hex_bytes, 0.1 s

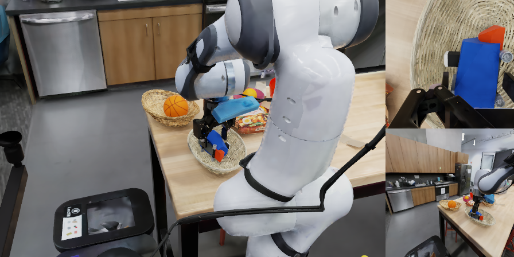R 67 674 916, 0 100 1, -85 0 -53, 71. Camera 721, 0 56 83, 100 0 0

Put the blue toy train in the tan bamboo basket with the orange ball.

8008008008008008002D9
